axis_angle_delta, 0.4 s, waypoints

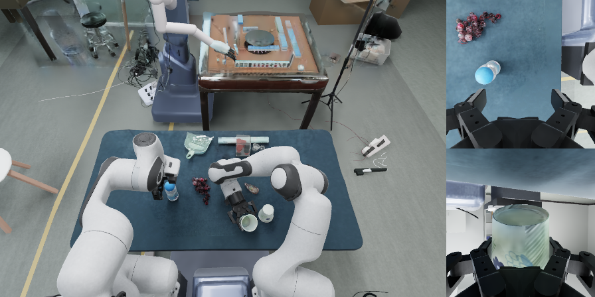R 260 -135 97, -86 -47 -20, 48 -87 -1, 65. L 326 237 306, -3 1 -100, -100 1 3, 85. Camera -108 -21 1256, 56 2 -83, 5 -100 1

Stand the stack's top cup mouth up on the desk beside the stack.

right position: 0.0 0.0 -1.7; rotation: 0.40 -0.92 0.01 1.5; gripper: 7.1
